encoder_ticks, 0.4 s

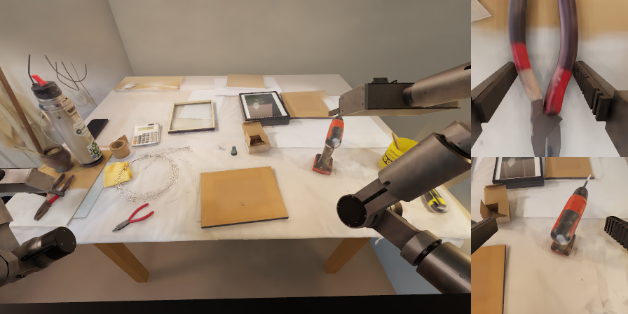R joints 166 -110 -74 -112 -33 130 -28, 580 -290 300, 76 0 -65, 0 -100 0, 92. L joints -127 -81 63 -97 0 116 28, 557 607 23, 36 0 -93, 0 -100 0, 48. Torso joints 618. Base. Head 0 45. Camera 144 4 573, 72 -1 -69, -2 -100 -1
3933,793,1201,769,1675,3524,1728,92,600,1128,2768,941,2042,3366,2365,48,618,0,0,2048,2048,2560

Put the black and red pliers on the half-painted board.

3933,793,1201,769,1675,3524,1728,92,600,1128,2768,941,2042,3365,2365,60,618,0,0,2048,2048,2559
